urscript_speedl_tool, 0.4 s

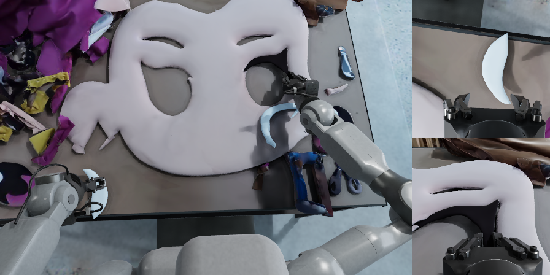R 308 1046 598, -13 56 82, 99 0 16, 19. L -361 955 152, -5 96 26, -98 0 -18, 76. Camera 1076, 0 95 30, 100 0 0

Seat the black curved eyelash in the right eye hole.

speedl(in_tool([0.002, -0.001, 0.000, 0.00, 0.00, 0.00]), a=5) # right
rq_move(151) # right
speedl(in_tool([0.000, 0.000, 0.000, 0.00, 0.00, 0.00]), a=5) # left
rq_move(38) # left
